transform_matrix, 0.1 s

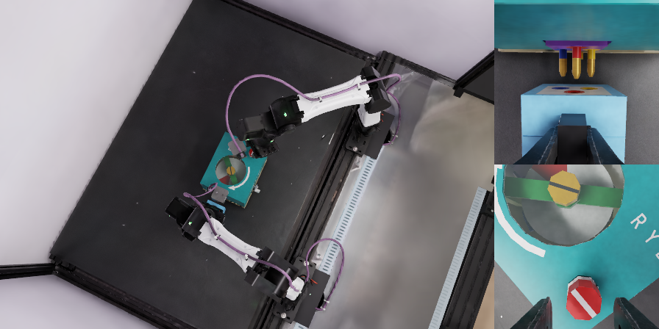R 307 -19 175, 21 28 -94, 80 -60 0, 35. L 346 197 79, 1 -34 -94, -100 -2 -1, 14. Camera 192 275 1369, 9 -20 -98, -90 -43 0
right matrix: 0.563 0.800 0.208 0.307 0.750 -0.600 0.278 -0.019 0.347 -0.001 -0.938 0.175; gripper: 0.035
left matrix: 0.012 -1.000 0.015 0.346 -0.939 -0.016 -0.344 0.197 0.345 -0.010 -0.939 0.079; gripper: 0.014

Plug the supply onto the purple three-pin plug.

right matrix: 0.563 0.800 0.209 0.307 0.749 -0.600 0.279 -0.018 0.349 0.000 -0.937 0.176
left matrix: 0.015 -1.000 0.008 0.345 -0.940 -0.017 -0.342 0.192 0.342 -0.002 -0.940 0.075; gripper: 0.000
